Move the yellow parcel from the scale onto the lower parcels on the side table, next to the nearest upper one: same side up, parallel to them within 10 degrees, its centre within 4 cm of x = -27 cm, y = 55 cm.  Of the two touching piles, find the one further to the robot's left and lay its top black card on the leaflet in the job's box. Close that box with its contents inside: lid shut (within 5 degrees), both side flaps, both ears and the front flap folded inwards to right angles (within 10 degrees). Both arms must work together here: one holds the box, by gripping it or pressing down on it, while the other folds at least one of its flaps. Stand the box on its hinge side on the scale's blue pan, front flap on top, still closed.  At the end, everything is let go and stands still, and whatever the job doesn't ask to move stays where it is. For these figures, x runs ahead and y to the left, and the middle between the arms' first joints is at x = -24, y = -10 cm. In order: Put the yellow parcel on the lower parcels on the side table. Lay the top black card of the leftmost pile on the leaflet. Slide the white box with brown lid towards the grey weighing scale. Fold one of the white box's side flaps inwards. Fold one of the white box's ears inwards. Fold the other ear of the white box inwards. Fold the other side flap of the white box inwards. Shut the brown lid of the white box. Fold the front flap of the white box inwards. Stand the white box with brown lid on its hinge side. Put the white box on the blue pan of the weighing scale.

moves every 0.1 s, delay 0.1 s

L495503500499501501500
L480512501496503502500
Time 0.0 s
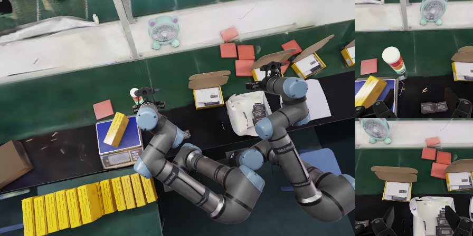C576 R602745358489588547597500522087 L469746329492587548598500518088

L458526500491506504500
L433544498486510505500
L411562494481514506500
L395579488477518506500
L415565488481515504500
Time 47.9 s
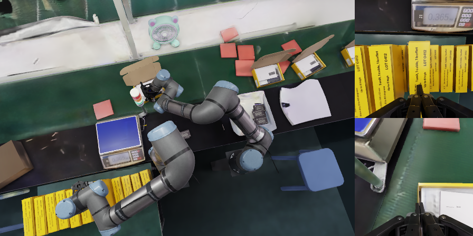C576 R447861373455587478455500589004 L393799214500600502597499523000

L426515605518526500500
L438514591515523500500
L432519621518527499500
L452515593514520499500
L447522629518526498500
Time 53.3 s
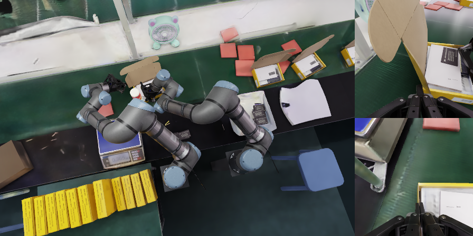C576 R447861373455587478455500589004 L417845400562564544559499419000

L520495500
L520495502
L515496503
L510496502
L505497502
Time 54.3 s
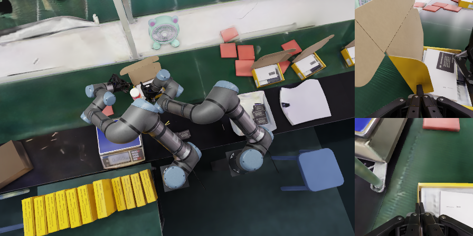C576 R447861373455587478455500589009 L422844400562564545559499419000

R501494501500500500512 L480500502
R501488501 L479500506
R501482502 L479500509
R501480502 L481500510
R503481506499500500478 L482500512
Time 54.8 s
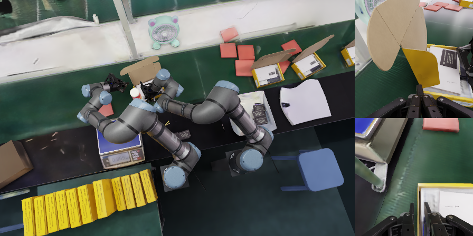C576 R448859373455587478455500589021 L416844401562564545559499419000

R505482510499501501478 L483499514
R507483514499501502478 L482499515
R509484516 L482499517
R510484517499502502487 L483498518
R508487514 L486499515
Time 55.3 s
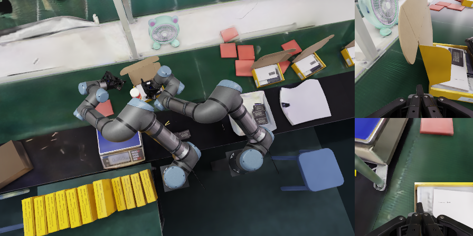C576 R449855376454586477455500590000 L412844405562564545559499419000

R508488515 L488494514
R509488516499501502500 L490490512
R510488518499501502500 L491486512
R509489516500501503500 L492486510
R509489517500502503500 L494483509
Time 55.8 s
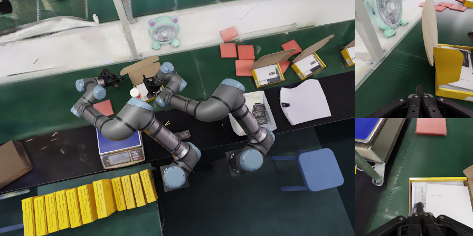C576 R452852382453585477457500590000 L408841409562564545559499419000

R509489517500502503500 L495481508
R510489519499502503500 L496479507
R510488519499502502500 L496477507
R511488520499502502500 L497475507
R511488520 L497473507
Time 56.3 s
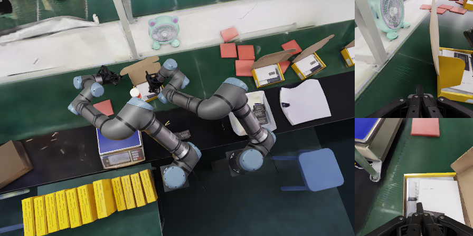C576 R455849386450584478459500591000 L407837411563564544559499419000

R511488520499502502500 L497473507
R511488520499502503500 L497473506
R511488520499502503500 L498473504
R511488520499502503500 L498473502
R510489518 L499477501
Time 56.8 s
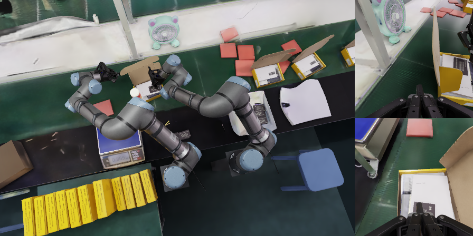C576 R458846392448582478460500592000 L406830412562564544559499419000

R510489518 L502480496
R510489518499501502500 L506483492
R511489519499502502500 L508485488
R511489519499502503500 L511488484
R511490519499502503500 L511488482
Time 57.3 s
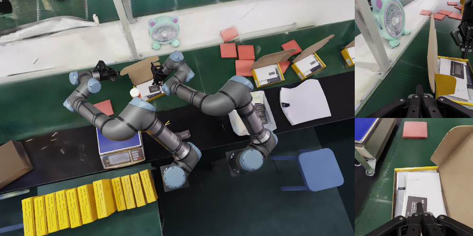C576 R461843398445581478462500592000 L408824411563564544559499419000

R509492516 L509491485
R509492516 L512492488
R510493516499502502500 L514493492
R511492518 L518493494
R511492519 L520493495
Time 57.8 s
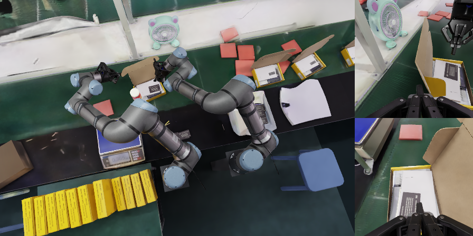C576 R464840403443579478464499593000 L411822407562564545559499419000

R511491519499502502500 L522493496
R509493516 L518494497
R509493515 L516495499
R509494515499501502500 L513496501
R510493515 L509497502
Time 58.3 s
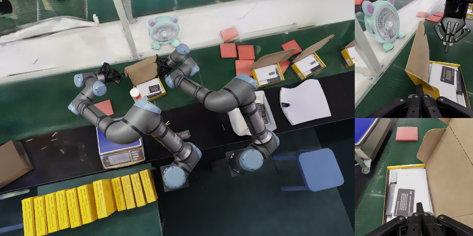C576 R467837408441578479465499594000 L417820406562564544559499419000

R510493516499502502500 L506498502
R510493517 L503498501
R510493517499502502500 L502498501
R511492518499502502500 L496501501501502500500
R511492518499502502500 L490503501501504500500
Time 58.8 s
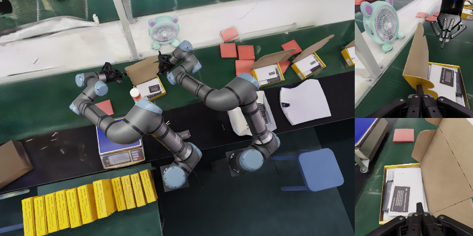C576 R470835413439577479467499594000 L419820406562564544559499419000

R511491519499502502500 L485505501501505500500
R510492517 L484507500500505500500
R510492517499502502500 L486511502500505500500
R510492517499502502500 L489514504500505500500
R511492518499502502500 L492518507500506500500
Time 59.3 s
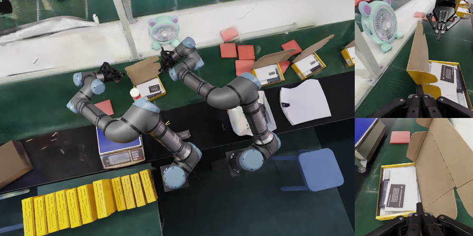C576 R473832418438575480468499595000 L416821407564564542555500416000

R511492519499502502500 L494520508500506500500
R512491520499501502500 L496521510500506500500
R512491520499501503500 L496522510500506500500
R512491520499501503500 L496521510500506500500
R511491520498502503500 L500521510500506500500
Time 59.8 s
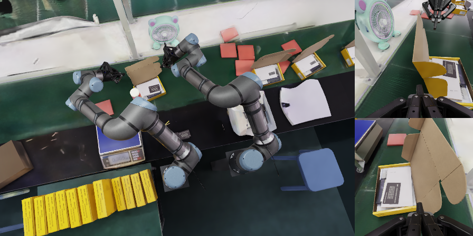C576 R476829425435573480470499595000 L414828410567564538549500413000

R510492520498502502500 L503521510500505500500
R509492521498502502500 L506521510500505501500
R509492521499502502500 L508521510500504501500
R509492522 L509520509500504500500
R507494517 L507516507
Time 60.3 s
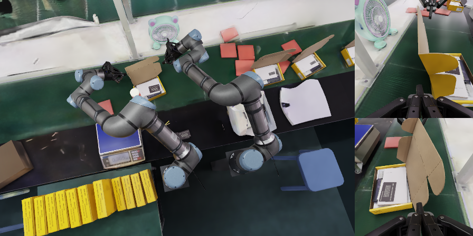C576 R479826431433572481472500596000 L415834412569564534545500411000

R503496517 L509515506
R499497518 L512513506
R495498520 L515513506
R494499518 L515512505
R493500518 L511510503
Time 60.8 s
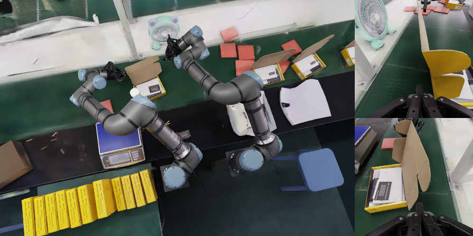C576 R479825436432571481473500596000 L419838414569564533543500410000

R493500518 L507507502
R492500519 L504504501
R491500520 L502502500
R490501521
R490501518
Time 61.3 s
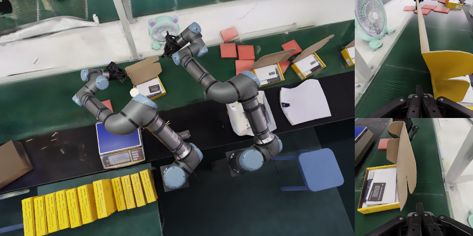C576 R476824442432571481473500596000 L420839415569564533543500410000

R488501515
R486501511
R484501505
R481501500
R482500493
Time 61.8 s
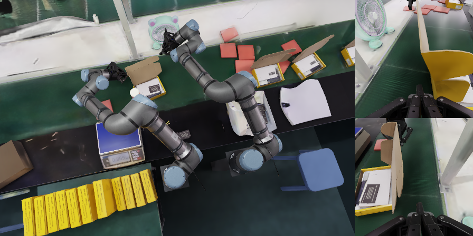C576 R473824446432571481473499596000 L421839415570564533543500410000

R484499489
R490497484
R495495481
R499491479
R502490478
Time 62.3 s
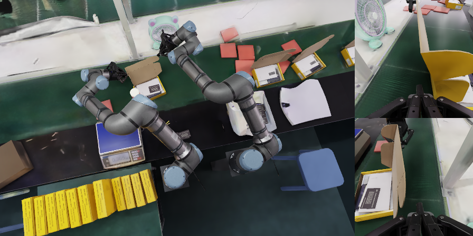C576 R469824442432571481473500596000 L420839415570564533543500410000

R504490477
R503491481
R500492481
R497492481
R494492479
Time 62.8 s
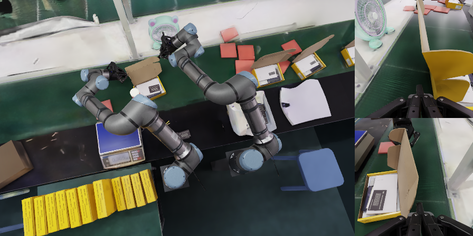C576 R470822436432571481473500596000 L420839415569564533543500410000

R493493481
R489494482
R486495483
R485496485
R488497489
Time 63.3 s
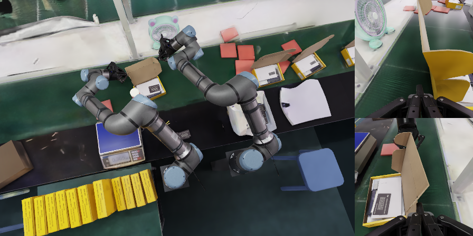C576 R468821432432571481473500596000 L420839415569564533543500410000

R492497492
R495498495
R497498497
R503499502
R508499507
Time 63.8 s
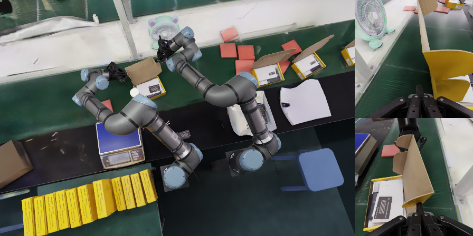C576 R466820429432571481473500596000 L420839415569564533543500410000

R512500511
R513500512
R510504515
R507508517
R504510519
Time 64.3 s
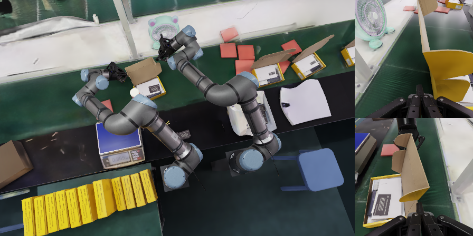C576 R468820433432571481472499596000 L420839415569564533543500410000

R502511521
R501511522
R500513521
R499514521
R498515520
